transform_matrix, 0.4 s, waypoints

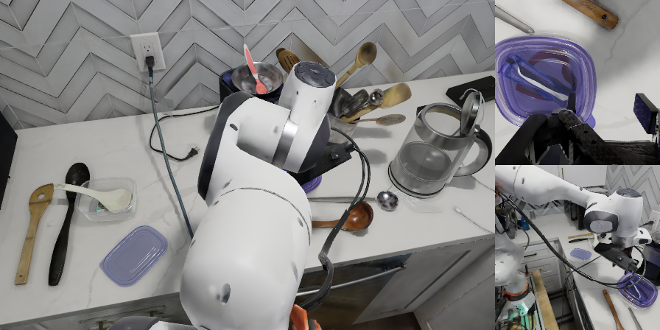R 472 -271 172, 18 5 -98, -24 97 1, 60. Camera -1 -39 865, 59 -20 -78, -31 -95 0
matrix: -0.955 -0.238 0.177 0.472 -0.232 0.971 0.054 -0.271 -0.185 0.011 -0.983 0.172; gripper: 0.060

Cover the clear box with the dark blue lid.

matrix: -0.954 -0.236 0.183 0.474 -0.231 0.972 0.050 -0.272 -0.190 0.006 -0.982 0.172
